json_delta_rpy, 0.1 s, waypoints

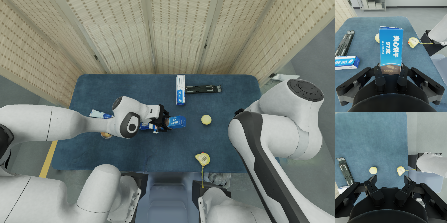R 319 -245 293, -5 2 -100, -100 2 5, 85. L 376 40 120, 1 -69 -72, -100 -1 0, 49. Camera 148 16 874, 37 6 -93, 12 -99 -1

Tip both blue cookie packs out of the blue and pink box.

{"left": {"position": {"x": 3.4, "y": -0.5, "z": 1.2}, "rotation": {"roll": -0.2, "pitch": 0.5, "yaw": 0.4}}}
